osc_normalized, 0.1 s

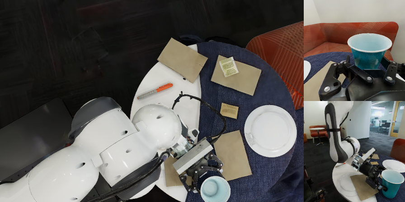R 490 -233 66, 14 -96 -26, -99 -12 -7, 88. Camera 372 -24 1359, 7 12 -99, 86 -51 0

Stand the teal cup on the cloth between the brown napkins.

[-0.010, 0.077, 0.022, 0.000, 0.000, 0.000, -1.00]
